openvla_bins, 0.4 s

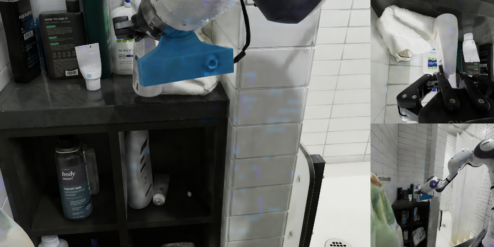R -70 -157 685, -31 0 95, -94 17 -31, 24. Camera 599, 0 -88 -47

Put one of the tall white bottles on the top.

128 132 131 128 128 128 0
